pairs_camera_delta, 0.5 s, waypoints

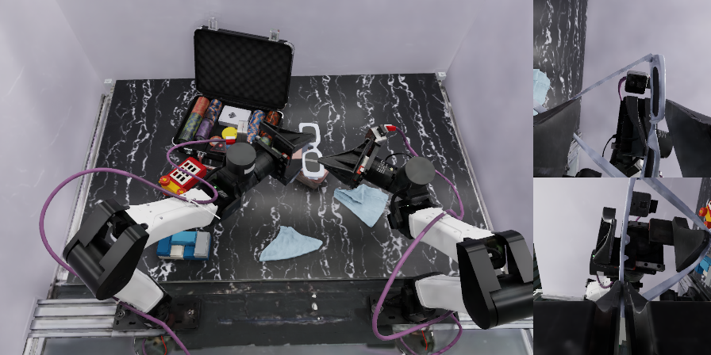R 127 -39 825, -87 -47 15, -10 46 88, 4. L 85 -65 877, 68 -55 48, 10 -59 -80, 86. Camera 965, -2 -50 -86

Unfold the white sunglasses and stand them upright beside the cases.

R: position x=+0 y=+0 z=+0 rotation rx=+0.0 ry=-0.4 rz=+0.2 grip=-4 | L: position x=-4 y=-48 z=+10 rotation rx=+1.5 ry=+5.8 rz=-3.7 grip=+1
